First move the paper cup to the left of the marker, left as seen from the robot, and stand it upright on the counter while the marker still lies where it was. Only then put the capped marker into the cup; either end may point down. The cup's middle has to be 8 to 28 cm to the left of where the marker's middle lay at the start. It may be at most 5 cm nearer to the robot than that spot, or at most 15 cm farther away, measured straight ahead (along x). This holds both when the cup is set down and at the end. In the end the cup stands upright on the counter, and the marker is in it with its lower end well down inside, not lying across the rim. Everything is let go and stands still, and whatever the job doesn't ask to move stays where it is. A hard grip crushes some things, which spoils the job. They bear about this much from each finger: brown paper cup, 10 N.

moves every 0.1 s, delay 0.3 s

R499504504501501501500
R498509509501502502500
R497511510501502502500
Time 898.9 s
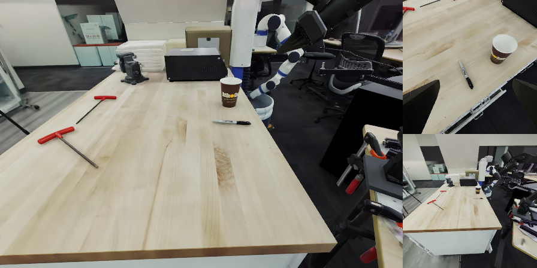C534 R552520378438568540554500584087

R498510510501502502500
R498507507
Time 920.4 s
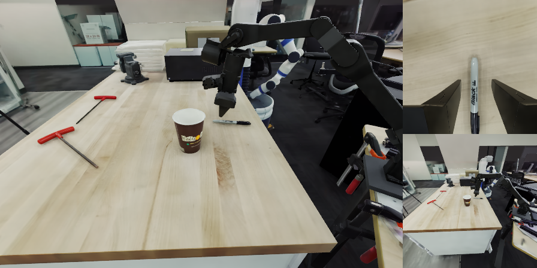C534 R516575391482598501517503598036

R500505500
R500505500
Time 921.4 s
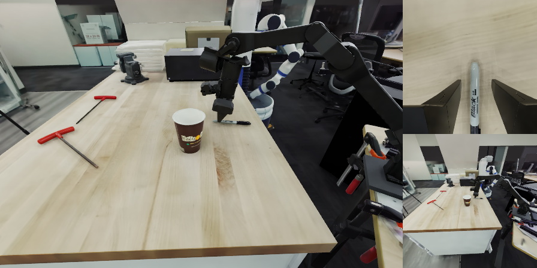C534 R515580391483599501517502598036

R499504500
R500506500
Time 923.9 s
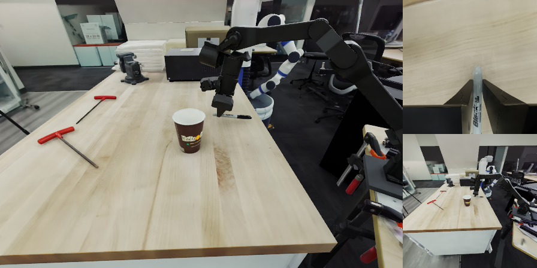C534 R514576390481598502518502598008

R485444486511503529492
R479450479509501530492
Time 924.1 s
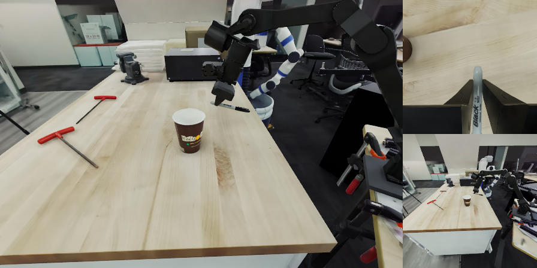C534 R510561388463592511521497598008

R474453473508499530492
R468460466506497530492
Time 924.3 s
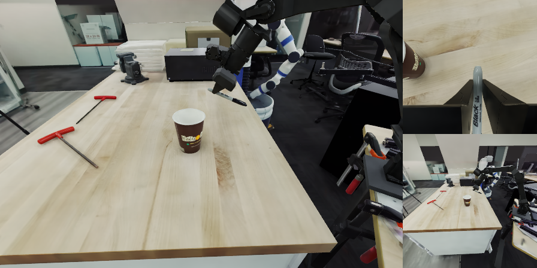C534 R508553387452586517524494597008

R466464462505496529492
R464472459503494527493
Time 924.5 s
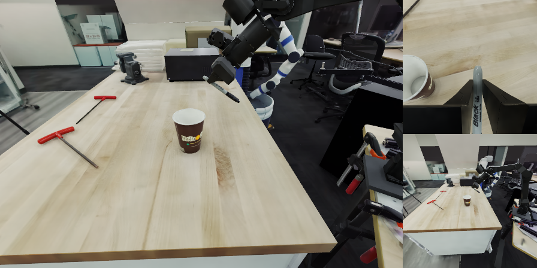C534 R502541382432569524526493596008

R463477459502494525493
R469484465501494520493
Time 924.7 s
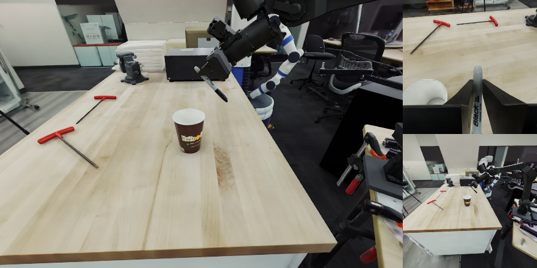C534 R495534375418552524525494597008

R475488472500495516493
R487494486499498508493
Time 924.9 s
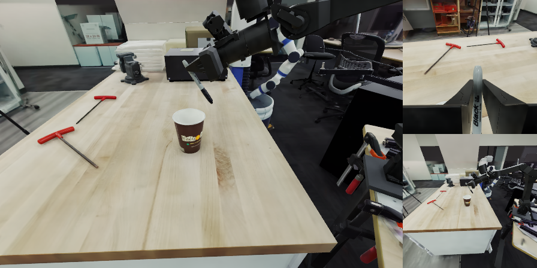C534 R488529366409536522522497597008

R496497496
R500498501
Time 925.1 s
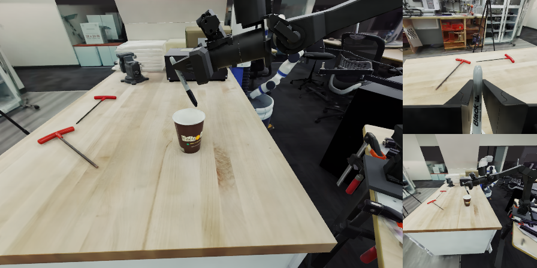C534 R481526359405524518519499598008

hold
R501498500
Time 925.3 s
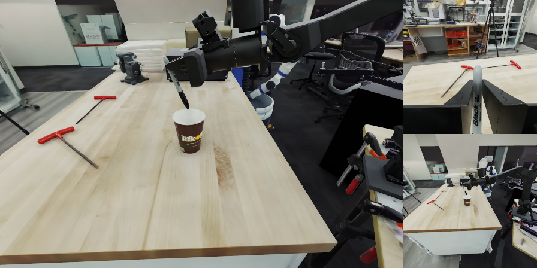C534 R479525357403520517517500599008

R500498500
hold
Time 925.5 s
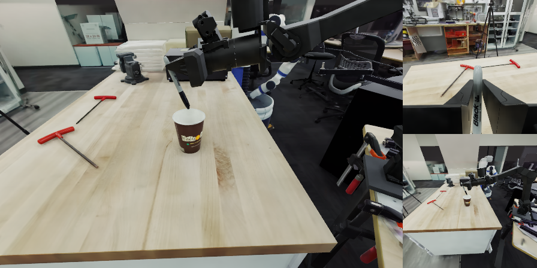C534 R479525357403520517518501598008

R501505500
R502512501
R501515500
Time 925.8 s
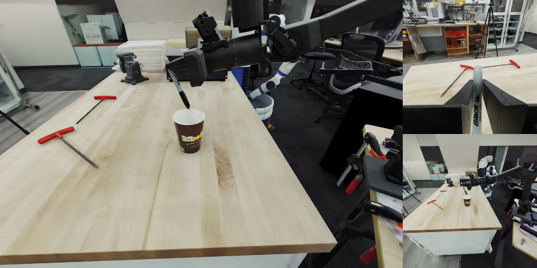C534 R479525357403520517518501598008

R500515499
R501515499
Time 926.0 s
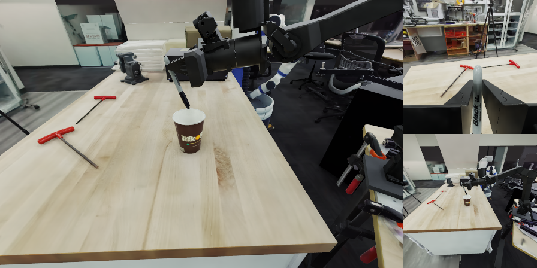C534 R479526357403519517518501598008

R501515499
R501516499
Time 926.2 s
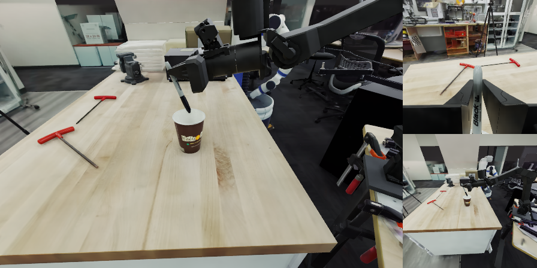C534 R480529357403519517518501598008

R501516499
R501517500
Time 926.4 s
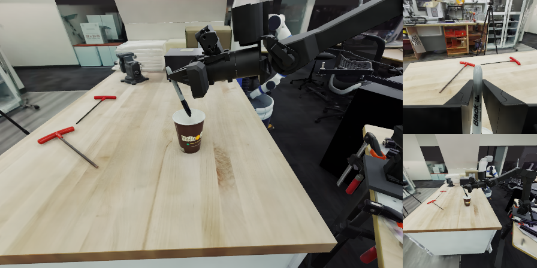C534 R480532357403519517518501598008

R501514499
R500511499
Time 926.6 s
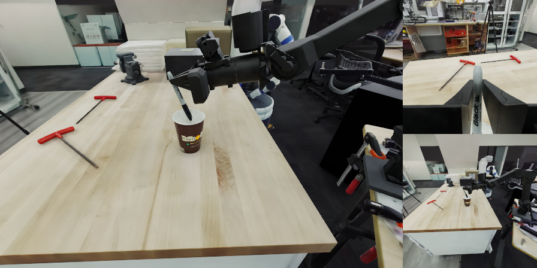C534 R480535357403519517518501598008

R500509499
R501508500
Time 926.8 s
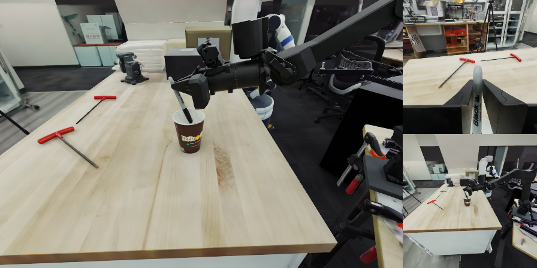C534 R481538357403519517518501598008

R501510500
R501509500
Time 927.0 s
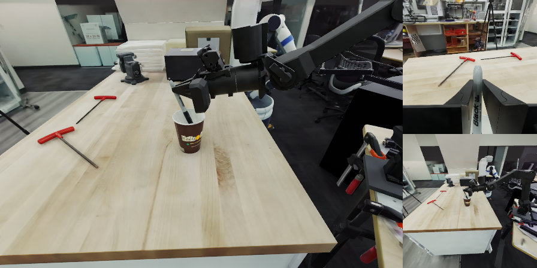C534 R481539357403519517518501598008

R500509499
R500509499
